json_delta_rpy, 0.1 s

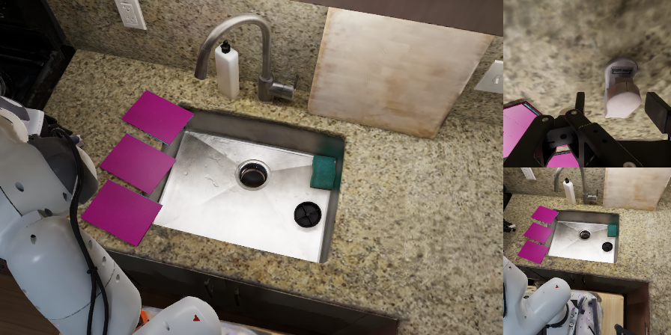R 530 409 24, 28 -36 -89, 75 66 -2, 60. Camera -3 -165 1023, 46 5 -89, 12 -99 0

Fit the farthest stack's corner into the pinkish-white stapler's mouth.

{"arm": {"position": {"x": 0.2, "y": -0.4, "z": -0.2}}}
